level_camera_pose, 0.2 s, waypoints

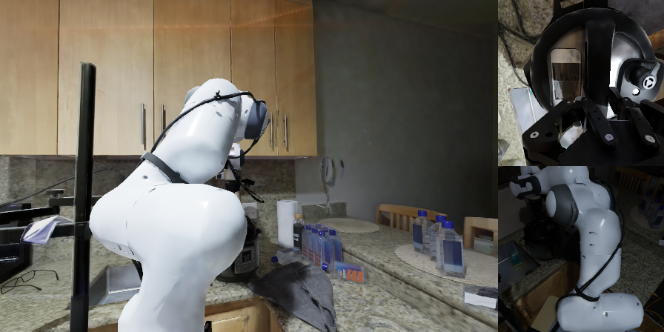R -86 199 985, 0 100 0, 18 0 -98, 30. Camera 480, 0 -4 100, 100 2 0
R479550496500600500518500402030

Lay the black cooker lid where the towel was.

R479542496500600500517500402000
